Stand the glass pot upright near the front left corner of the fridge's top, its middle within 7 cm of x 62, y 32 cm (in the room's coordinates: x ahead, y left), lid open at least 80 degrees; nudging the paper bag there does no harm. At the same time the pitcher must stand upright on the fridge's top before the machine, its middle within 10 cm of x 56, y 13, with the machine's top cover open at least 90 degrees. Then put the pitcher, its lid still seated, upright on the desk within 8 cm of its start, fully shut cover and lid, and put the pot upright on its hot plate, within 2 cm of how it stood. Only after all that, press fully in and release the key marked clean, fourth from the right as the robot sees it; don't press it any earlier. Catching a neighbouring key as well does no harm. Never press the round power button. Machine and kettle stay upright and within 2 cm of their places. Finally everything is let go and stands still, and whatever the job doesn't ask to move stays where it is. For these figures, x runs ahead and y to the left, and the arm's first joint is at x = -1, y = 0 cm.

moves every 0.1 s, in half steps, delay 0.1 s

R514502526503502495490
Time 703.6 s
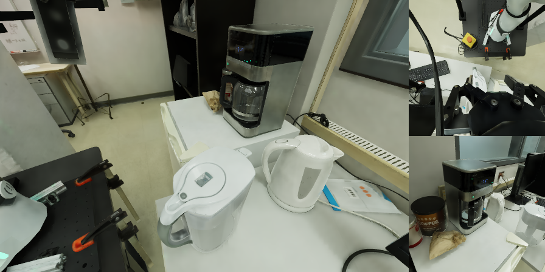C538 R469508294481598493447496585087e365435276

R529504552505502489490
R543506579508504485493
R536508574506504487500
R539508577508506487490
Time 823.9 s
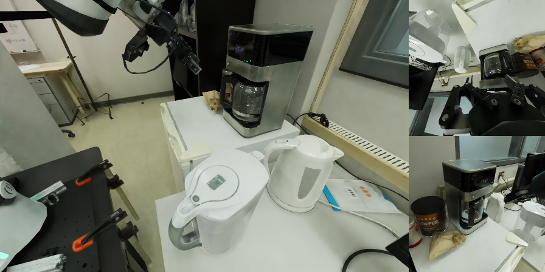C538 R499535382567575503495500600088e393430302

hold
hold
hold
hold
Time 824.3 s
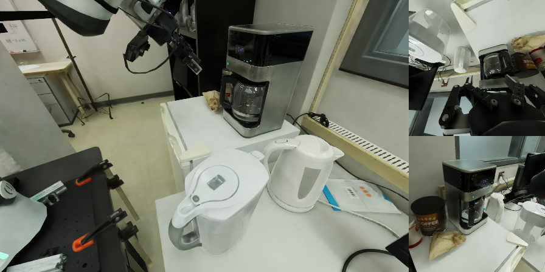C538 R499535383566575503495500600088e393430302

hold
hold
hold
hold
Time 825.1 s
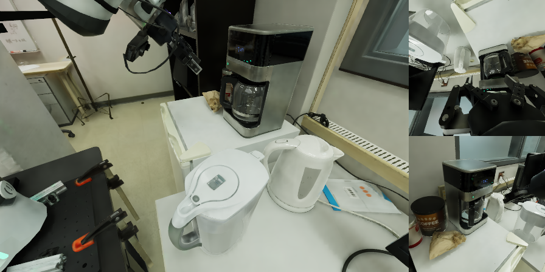C538 R499535383566575503495500600088e393430302

hold
hold
hold
hold
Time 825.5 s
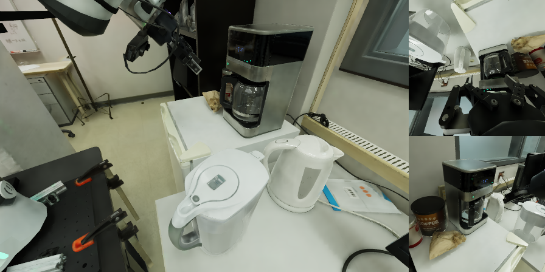C538 R499535383566575503495500600088e393430302

done
